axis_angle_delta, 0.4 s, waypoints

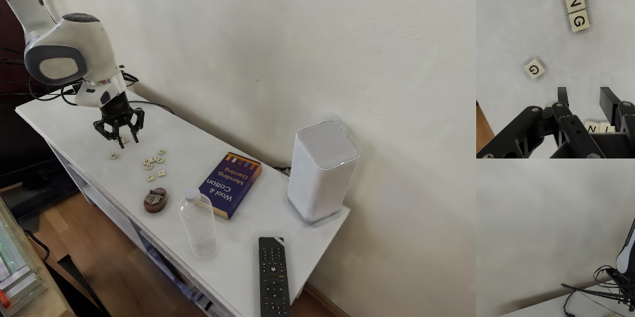R 404 53 50, -2 0 -100, 96 -26 -2, 35. Camera 164 -610 563, 53 48 -70, 65 -76 -3

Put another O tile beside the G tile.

position: -1.7 -9.5 -0.8; rotation: -0.01 -0.04 -1.00 21.8; gripper: 3.4
